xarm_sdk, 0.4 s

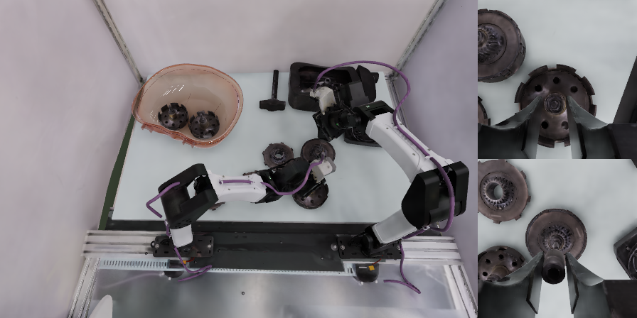R 352 -168 159, 44 38 -81, 65 -76 -1, 26. L 196 -132 96, 35 -77 -53, -91 -41 0, 28. Camera -156 64 950, 46 6 -88, 2 -100 -6
right.set_servo_cartesian([352.5, -167.5, 159.4, -179.5, -35.5, 40.6])
right.set_gripper_position(259)
left.set_servo_cartesian([196.4, -132.3, 95.6, -179.8, -57.7, -66.1])
left.set_gripper_position(274)

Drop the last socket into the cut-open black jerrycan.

right.set_servo_cartesian([352.5, -167.5, 159.5, -179.5, -35.5, 40.6])
right.set_gripper_position(0)
left.set_servo_cartesian([192.2, -124.1, 85.0, -179.5, -54.6, -66.3])
left.set_gripper_position(282)
